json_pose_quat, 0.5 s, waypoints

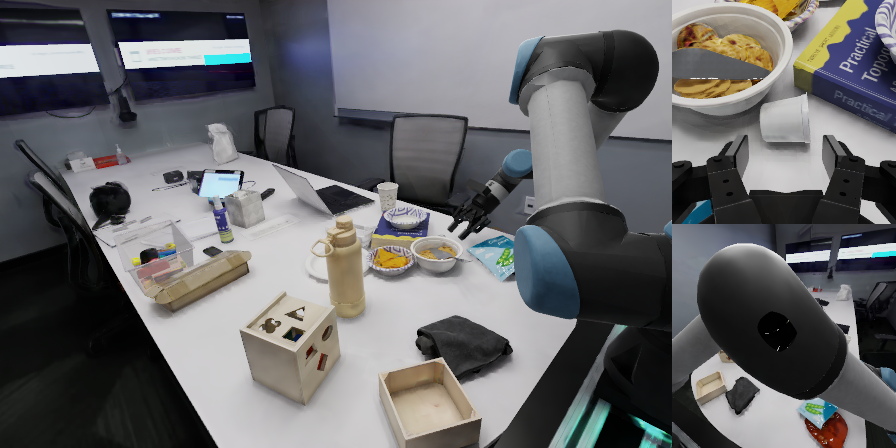R 559 -392 60, 32 67 -67, 90 -43 0, 54. Camera 28 535 589, 71 -56 -42, -65 -76 -9
{"arm": {"position": [0.559, -0.392, 0.060], "rotation": [0.219, -0.772, -0.487, -0.344], "gripper": 0.054}}

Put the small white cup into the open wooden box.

{"arm": {"position": [0.575, -0.355, 0.025], "rotation": [0.221, -0.771, -0.488, -0.344]}}
